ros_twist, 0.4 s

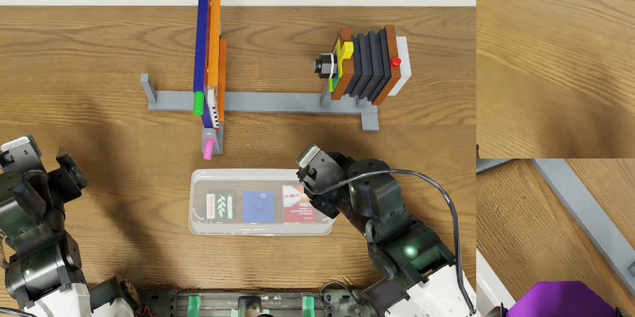R 251 -115 195, 71 37 -60, 67 -62 41, 43. L 244 370 226, 79 37 -50, 42 -91 -1, 70. Camera 22 31 890, 33 -1 -94, 0 -100 1

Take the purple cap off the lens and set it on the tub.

right_twist: {linear: {x: -0.037, y: -0.016, z: -0.043}, angular: {x: 0.51, y: 0.31, z: 0.27}}
right_gripper: {position: 0.032}
left_twist: {linear: {x: 0.000, y: 0.000, z: 0.000}, angular: {x: 0.00, y: 0.00, z: 0.00}}
left_gripper: {position: 0.070}
